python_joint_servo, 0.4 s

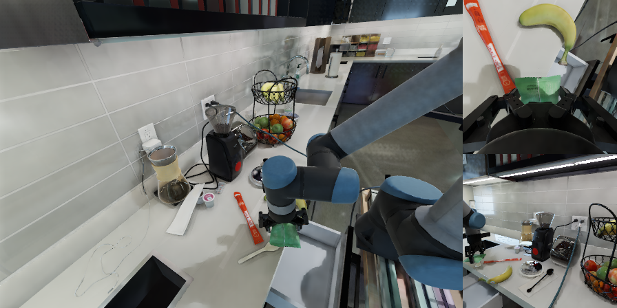R joints -170 -95 142 -131 -101 76, 287 140 64, -7 -21 -97, -90 -40 15, 85. Camera 228 529 607, 43 -72 -55, -88 -47 -7
arm.servo_j([-2.959, -1.654, 2.470, -2.278, -1.769, 1.333])
arm.gripper.move(0.085)

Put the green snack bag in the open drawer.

arm.servo_j([-2.545, -1.560, 2.540, -2.260, -1.889, 0.811])
